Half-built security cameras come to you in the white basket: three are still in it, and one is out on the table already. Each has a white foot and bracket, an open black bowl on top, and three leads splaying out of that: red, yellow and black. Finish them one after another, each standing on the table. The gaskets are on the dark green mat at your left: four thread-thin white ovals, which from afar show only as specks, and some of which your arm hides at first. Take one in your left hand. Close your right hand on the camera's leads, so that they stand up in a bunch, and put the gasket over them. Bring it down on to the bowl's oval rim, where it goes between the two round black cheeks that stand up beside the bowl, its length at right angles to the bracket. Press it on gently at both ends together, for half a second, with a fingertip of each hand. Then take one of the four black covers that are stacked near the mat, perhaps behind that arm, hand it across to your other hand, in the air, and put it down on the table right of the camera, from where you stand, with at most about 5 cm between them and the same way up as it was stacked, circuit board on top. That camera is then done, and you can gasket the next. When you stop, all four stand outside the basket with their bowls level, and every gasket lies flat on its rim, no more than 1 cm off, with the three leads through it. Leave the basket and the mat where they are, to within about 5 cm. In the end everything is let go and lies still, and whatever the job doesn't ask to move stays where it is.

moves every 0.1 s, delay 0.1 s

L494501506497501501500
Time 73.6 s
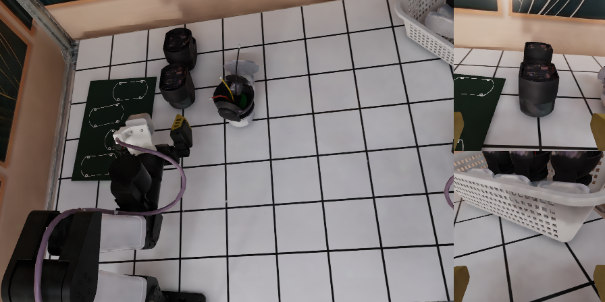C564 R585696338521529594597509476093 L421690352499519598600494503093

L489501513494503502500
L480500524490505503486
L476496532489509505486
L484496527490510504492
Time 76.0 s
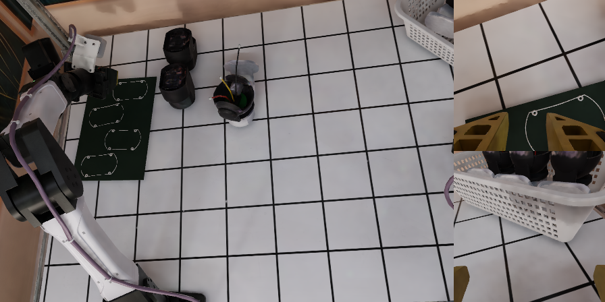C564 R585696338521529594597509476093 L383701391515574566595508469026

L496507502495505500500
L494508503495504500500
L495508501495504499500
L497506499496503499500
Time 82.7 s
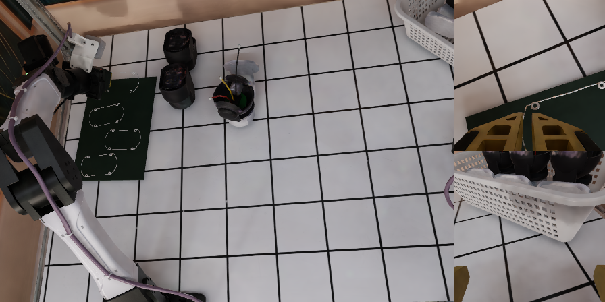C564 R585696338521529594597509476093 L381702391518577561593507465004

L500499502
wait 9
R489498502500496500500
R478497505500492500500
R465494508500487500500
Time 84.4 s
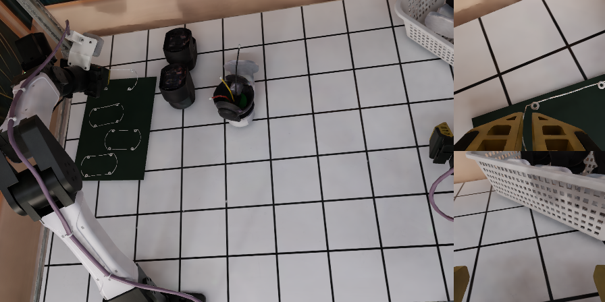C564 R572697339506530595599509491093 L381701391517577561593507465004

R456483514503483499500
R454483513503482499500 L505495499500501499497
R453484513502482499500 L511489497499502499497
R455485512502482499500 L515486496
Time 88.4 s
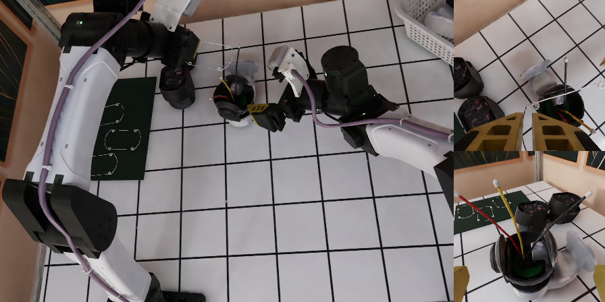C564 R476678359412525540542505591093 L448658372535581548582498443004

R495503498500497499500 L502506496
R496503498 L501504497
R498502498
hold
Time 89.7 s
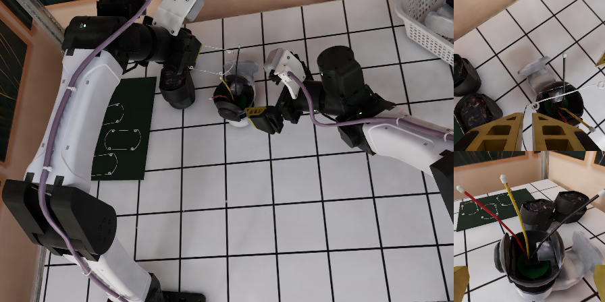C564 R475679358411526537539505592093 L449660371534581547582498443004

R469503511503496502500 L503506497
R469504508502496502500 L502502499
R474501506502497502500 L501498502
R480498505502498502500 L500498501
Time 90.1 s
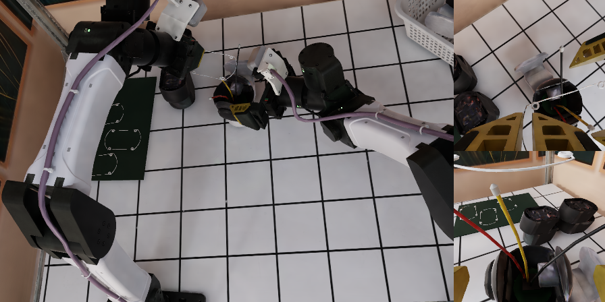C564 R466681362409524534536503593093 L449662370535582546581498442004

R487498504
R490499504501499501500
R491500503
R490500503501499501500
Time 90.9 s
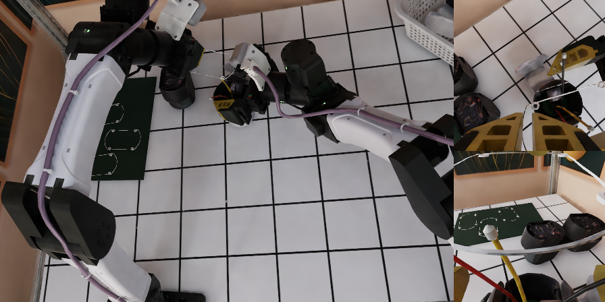C564 R458679364407520532533500595093 L450661370535581547581498442004

R496501501
hold
hold
R499502500
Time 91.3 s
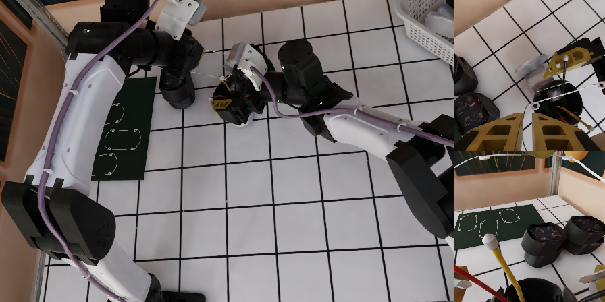C564 R457679364407519532532500595093 L450661370535581547581498442004

R499502500
R499502501
R499502501
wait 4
R501500501500500500460
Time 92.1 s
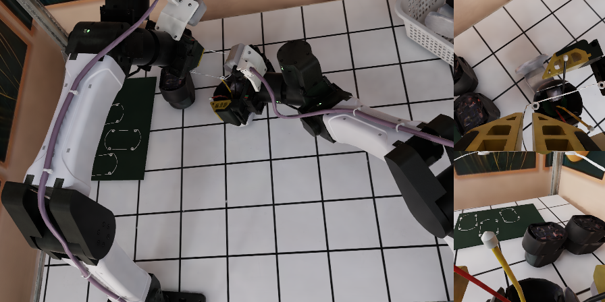C564 R457680364407520531532500595093 L450661370535581547581498442004

R501499501500500500460
R501500501500500500460
R501500500500500500460
R501500500500500500460
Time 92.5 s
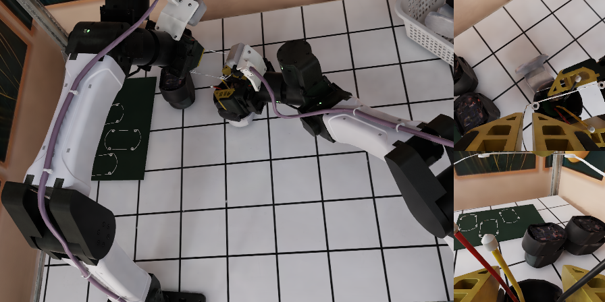C564 R456679364407519531532500595035 L450661370535581547581498442004

R501501500500500500474
R501501500500500500492
hold
hold
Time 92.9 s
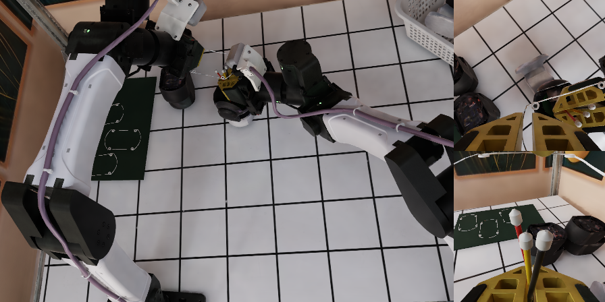C564 R456679364407519531532500595002 L450661370535581547581498442004

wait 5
L500505500
L500511500
L500516501
L500517502
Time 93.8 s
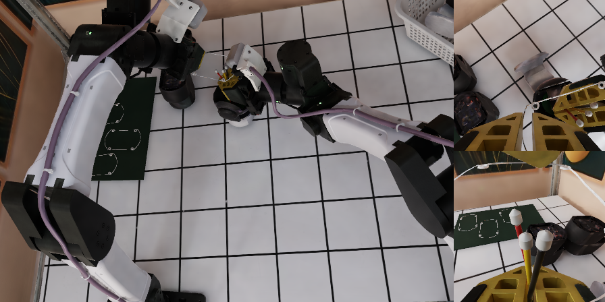C564 R456679364407519531532500595002 L449664369535582546581498442004

L500515504
L500512504
L500505505
L500500504
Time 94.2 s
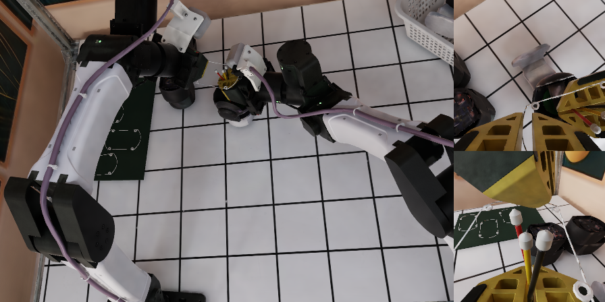C564 R456679364407519531532500595002 L449670369534583545582497442004

L501497504
L501497502
R500500500500500500519 L500499502
R500501500500500500519
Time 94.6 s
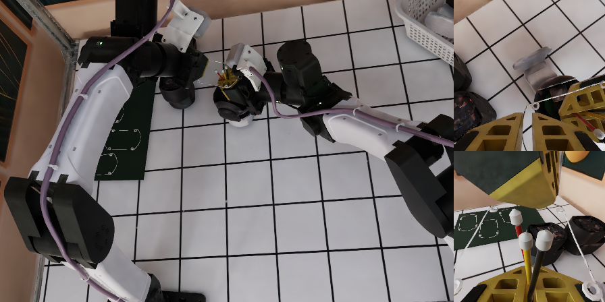C564 R456679364407519531532500595003 L449670370535582546581498442004

R500500500500500500514
hold
hold
hold
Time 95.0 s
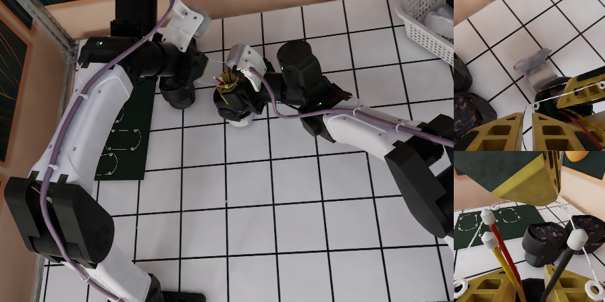C564 R457680364407520531532500595019 L450670370535581547581498442004

R514499495498502499511
R528499490497503498511
R539494485496505498518
R546487485496506497512
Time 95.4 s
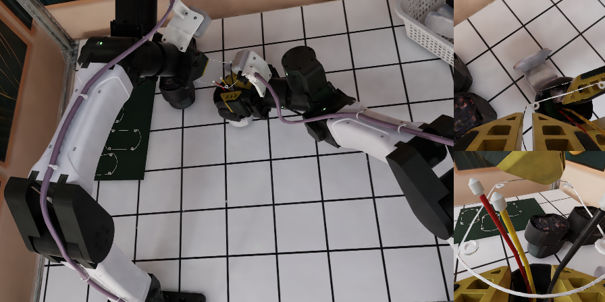C564 R460683362408522532533502594032 L450670370535581547581498442004

R538483490498505498507
R531477492499504500507
R527473492500504500507
R520475493 L502508500
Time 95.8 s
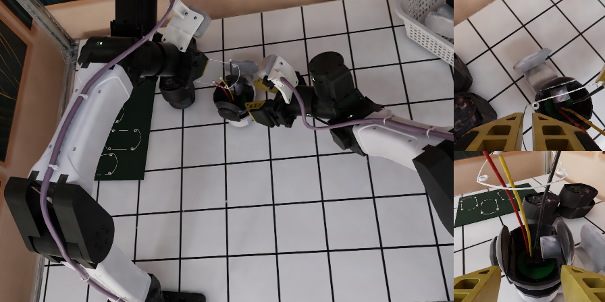C564 R472685358411528535538506592046 L450670370535581547581498442004

R512475496 L504516501
R506478499 L503515501
R504481498 L504514502
R504482498 L505512504
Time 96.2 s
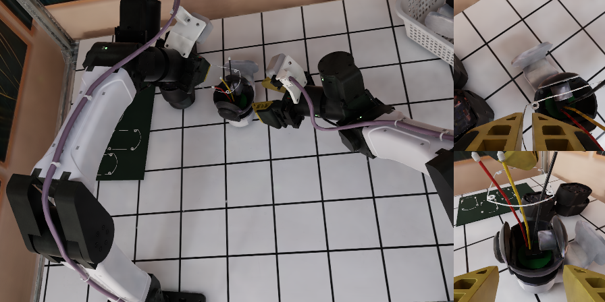C564 R475683357411528536539506592047 L449674370535582546582498442004

R504481498 L506514503
R503482499 L505512502
R503487500 L505510503
R502496501 L504510503
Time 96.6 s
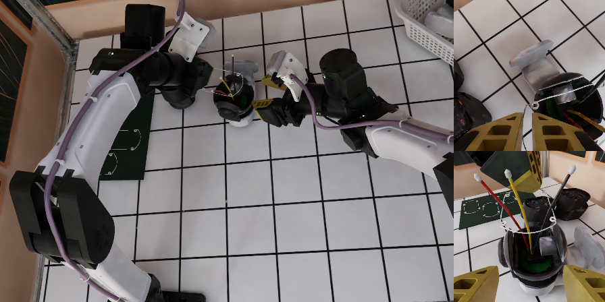C564 R476679357411527537540505592047 L450678370535582546581498442004

R501502501 L504511502
R500503501 L504511502
R500503501 L504510502
L504507502
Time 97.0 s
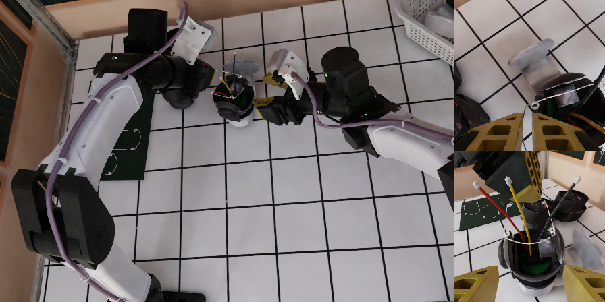C564 R476678357411527537540506592047 L450680370535581547581498441004

L503507502
L503506501
L502507501
L502507500
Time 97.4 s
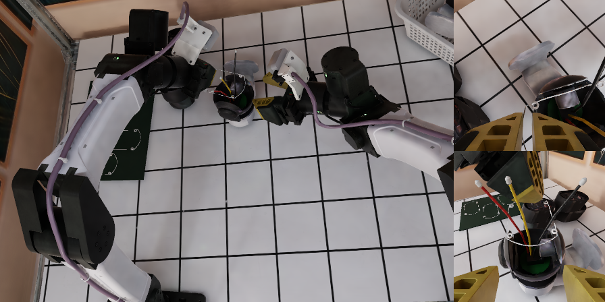C564 R476678357411527537540506592047 L451680371536580547581499441004

L502507500
L502507500
L501506500
L500506501
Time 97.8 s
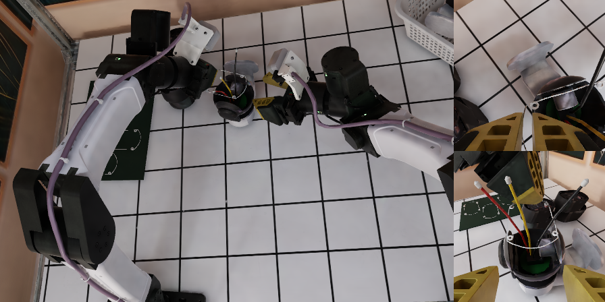C564 R476678357411527537540506592047 L451680371535581548581499442004

L499506501
L499505500
L500505500
L500503500
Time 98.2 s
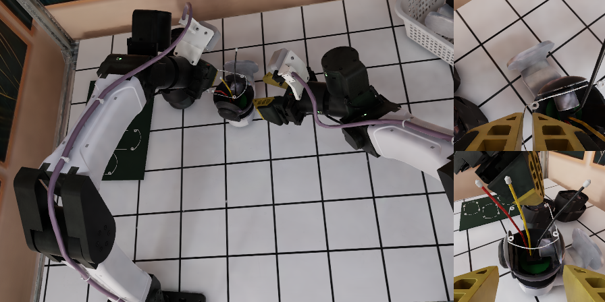C564 R476678357411527537540506592047 L451681371535581547581499442004

L500502500
hold
hold
hold
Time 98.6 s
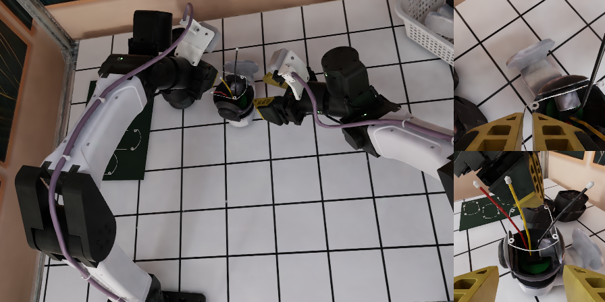C564 R476678357411527537540506592047 L451682371535581547581499442004

L500503500
L499506500
L499510500
L500513500
L500514502
L500513502
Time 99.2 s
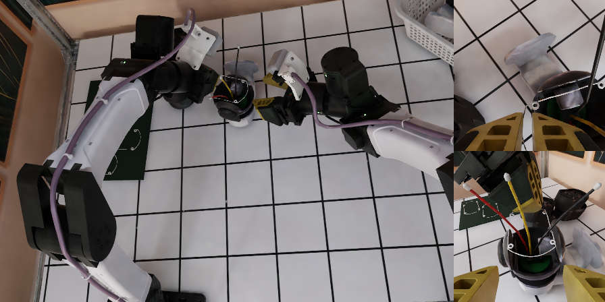C564 R476679357411527537540506592047 L451685370535582546581498442004

R499498500 L500508503
R500498500 L501506502
L503505502
L503506501
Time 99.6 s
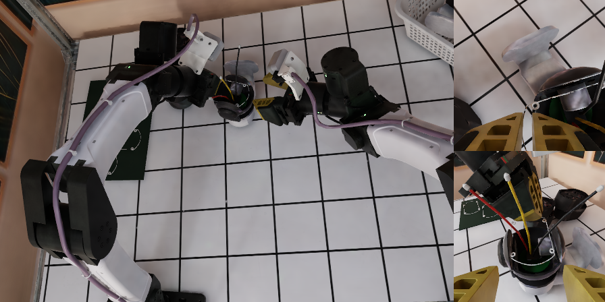C564 R476679357411527537540506592047 L451688370535582546581498442004

L505506500
L507505500
L506504500
L504503500
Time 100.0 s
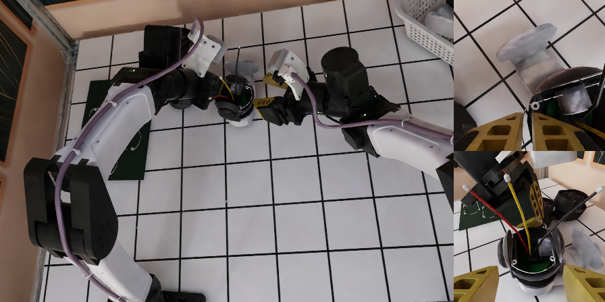C564 R476679357411527537540506592047 L453690370535582546581498442004

hold
hold
hold
hold
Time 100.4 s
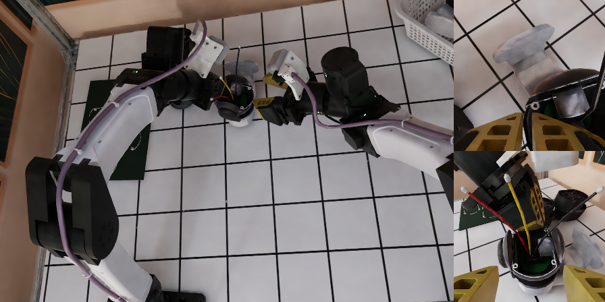C564 R476679357411527537540506592047 L453691370535581547581499442004

hold
hold
R497501502500501497491
R494503504499503493491
R490506506498504488478 L500500500500500500514
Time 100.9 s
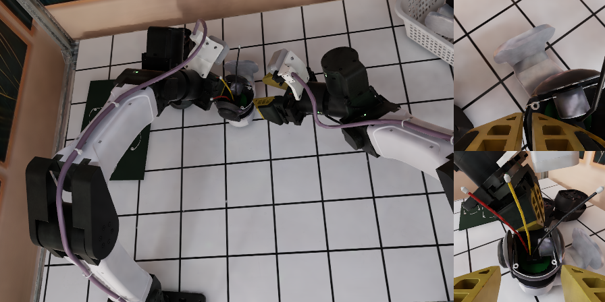C564 R476679357411527538540505591042 L453691370535581547581499442004

R488510507496506483483 L500500500500500500510
R486517504493505480478 L500494500501500499507
R487526501491505479486 L500489500502500499500
R494531499490504482493 L500488500
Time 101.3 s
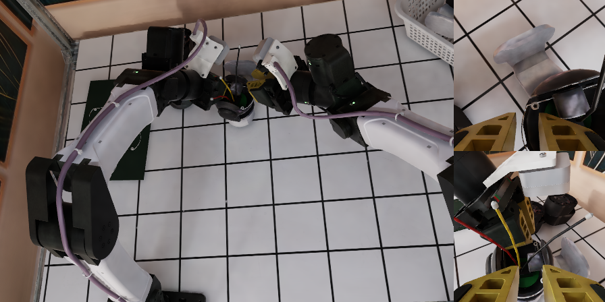C564 R472674361417534543546499589013 L453691370535581547581499442014

R499532497491503485491 L500484500503500499500
R501527496492502488492 L500481500504500499500
R499520496494501490500 L500479500505500498500
R496515496495501492500 L500476500506500498500
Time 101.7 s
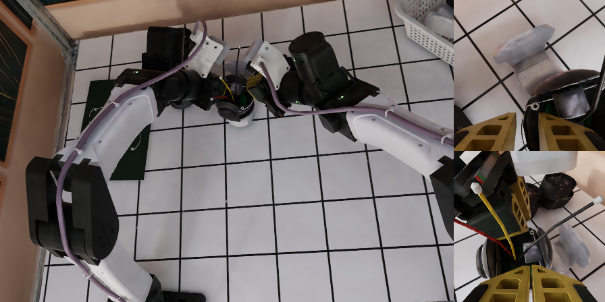C564 R472679362423546544549499587000 L453691370535581547582499442014

R494513495495500492500 L500473500506500498500
R494513495495500493500 L500471500507500498500
R496513494496499494500 L500473500506500498500
R498513494496499494500 L500475500506500498500
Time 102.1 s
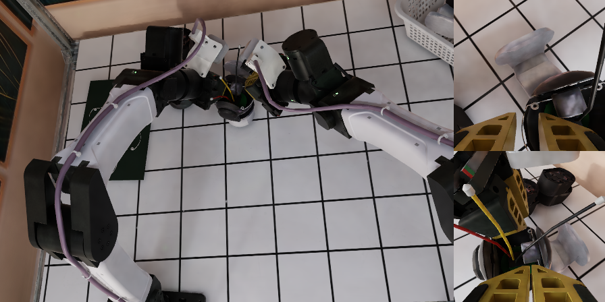C564 R471680363425549545550498586000 L453689370535581548582499442014

R498513494496499495500 L500478500505500498500
R497511494497499496500 L500479500505500499500
R497509494497499497500 L500479500505500499500
R498507496498499498500 L500479500505500499500
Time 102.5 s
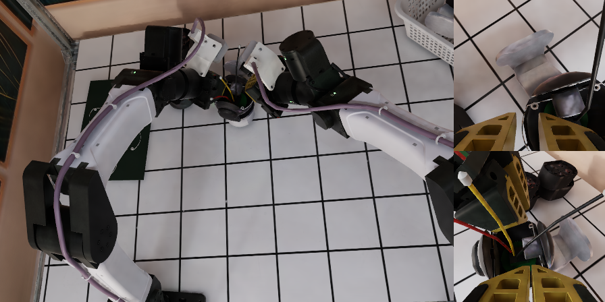C564 R471682362427552544550498586000 L453689370535580548582499442014

R499503498 L500481500504500499500
L500488500
R500498501 L500496500
R500498501
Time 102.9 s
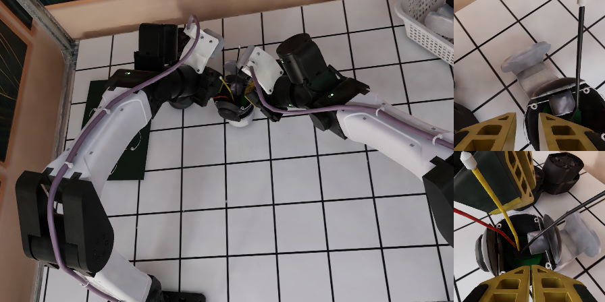C564 R470684361427554542550499587000 L453684370536578552582501442014

R500498501
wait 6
R499502500500499500500 L498504499498500500486
R497505500500498499500 L496509497497500501486
R498510500499498499500 L496516496495500501500
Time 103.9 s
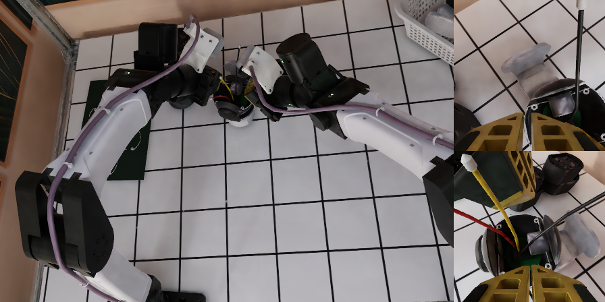C564 R470683361427554542550498587000 L453683370536578552582501442002

R498514500 L496522497494500501500
R499516499497499498500 L496525497493500501500
R499515499498499499500 L497528497493500502500
R499513499498499499500 L498529497492500502500
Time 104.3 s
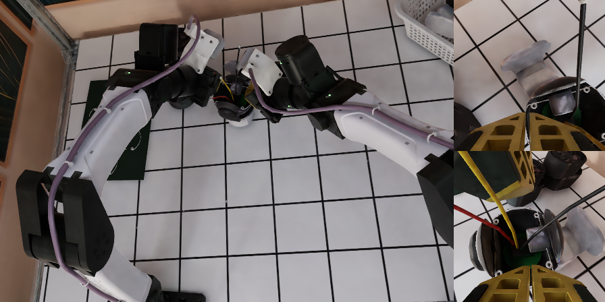C564 R470687362428556541549499587000 L453685370536578551582500442000

R499511499 L498527496493500501500
R499510499498499499500 L496526497493500501500
R499510499 L496524497494500501500
R499510499 L497525496493500501500
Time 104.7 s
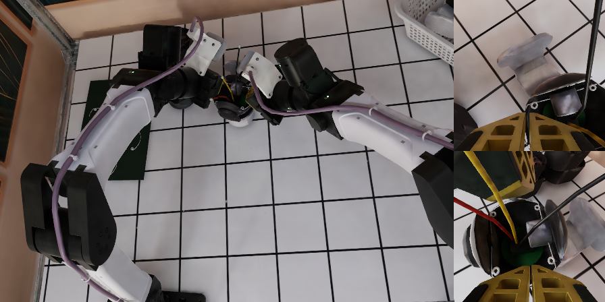C564 R470690361429557540549499587000 L453688370535580549582499442000

R499509498498499499500 L498525496493500501500
R499509498 L498523496494500501500
R499509499 L497520496495500501500
R500509498 L497518496495500501500
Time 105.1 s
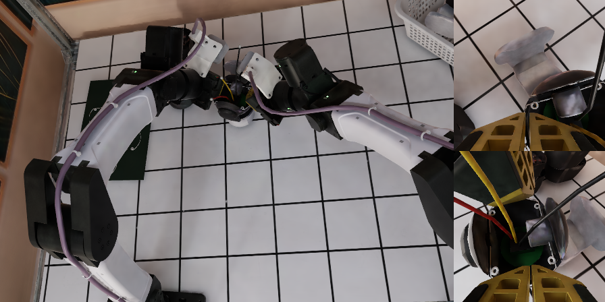C564 R470690362429557540549500587000 L453690370535581547582499442000

R500509498 L497518496495500501500
R500509497 L497517496495500501500
R500509497 L496518496495500501500
R500509497 L497516496496500501500
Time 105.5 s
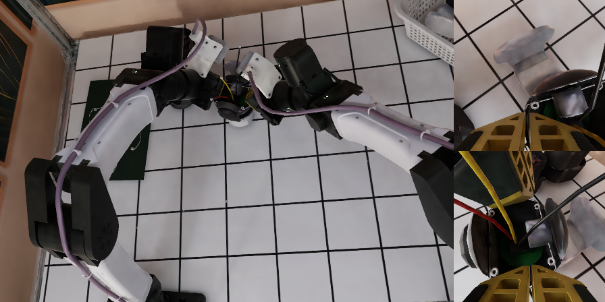C564 R470690362429557540549499587000 L453691370535581547582498442000

R500508497 L498512496497501501500
R500493497501499501500 L498495496501500500500
R500478498503499503500 L499478497505500498500
R500473497504499503500 L499472496507500498500
R500467497505499504500 L498467496508500498500
R500468497505499504500 L499469497508500498500
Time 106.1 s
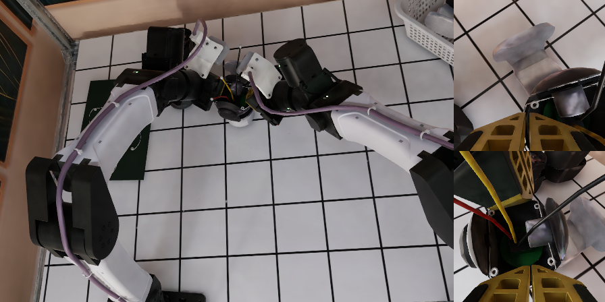C564 R470690362429557540549499587000 L453690369535581547582498442000

R500468497504499504500 L499473498507500498500
R500468497504499504500 L499479498505500499500
R500468497504499504500 L499482498504500499500
R500468497504499504500 L499482498504500499500
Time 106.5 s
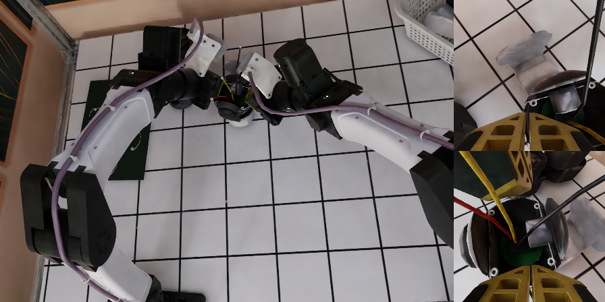C564 R470690362429557540549499587000 L453688369535580549582499442000

R500468497504499504500 L499481499505500499500
R500469497504499504500 L499483499505500499500
R500473498504499504500 L499488500503500499500
R500483499503500502500 L499496500
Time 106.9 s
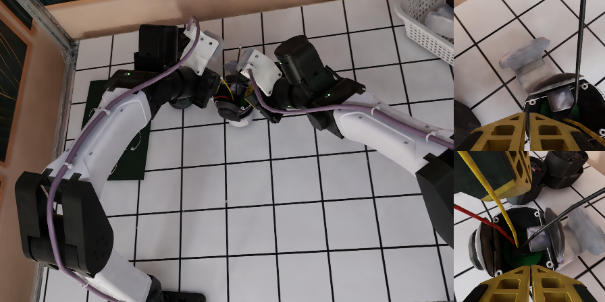C564 R470685361428555541548498587000 L453683369536578551582501442000

R500496499
R500505500 L500503501
R500507500 L500502501
R500506500 L500502500
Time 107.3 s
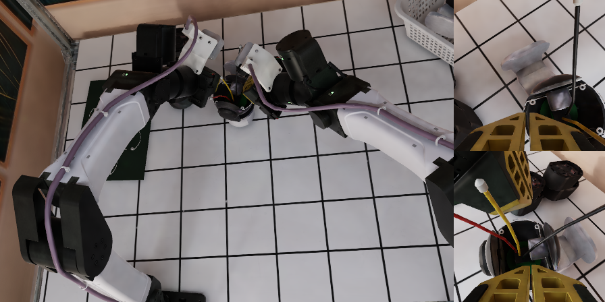C564 R470681361426553542548497588000 L453682369536578552582501442000

R500507500 L500502501
R500506500 L500502500
R500506500 L501502500
R500506500 L501502500
R500506500 L501502500
R500505501 L501502500
R500504501 L501502500
R500503502 L501502500
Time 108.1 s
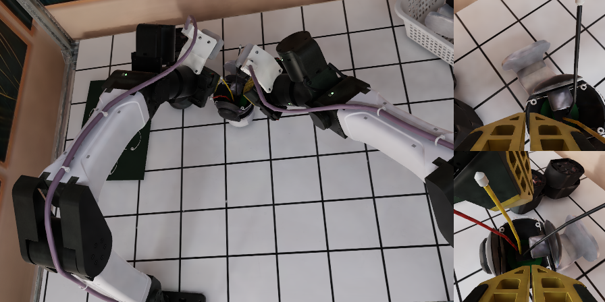C564 R470682361427553542548497588000 L453682369536578552582501442000

R500503502 L501502500
R500503502
R500503501
R500502501
R500502501
R500502501
R500502501
R499502501
R499502501
hold
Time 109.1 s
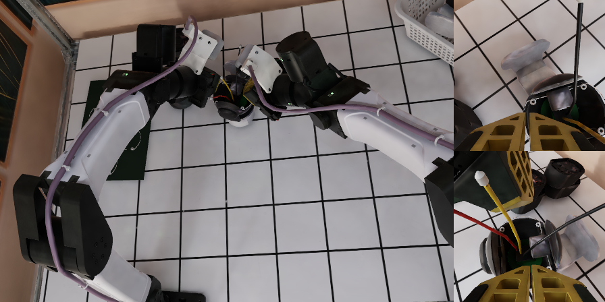C564 R470682361427554542548497588000 L453683369536578552582501442000

hold
R500498501
R500498500
R499498500
R506490496
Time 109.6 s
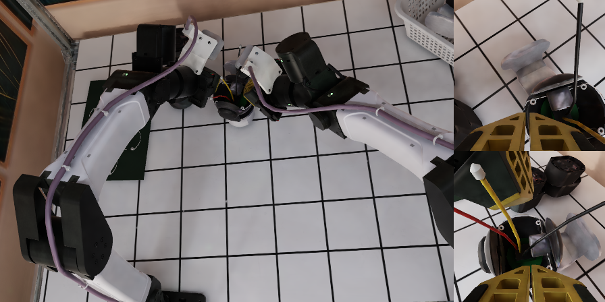C564 R470683361427554542548497588000 L453683369536578552582501442000

R513483492500499501500
R518482480500492502514 L496489496
R522476470502486503514 L492479491
R520471462503479505527 L482479491504493497515
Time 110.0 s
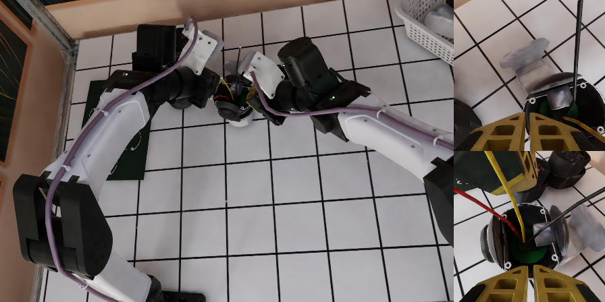C564 R472686358427556539546499589008 L453684368536579550582500442000

R517471460504475507517 L473478495510487495515
R513478457503472507525 L468484498515481494530
R512486453502471507516 L467491505518477493519
R512488451500470507524 L467494513520475494528
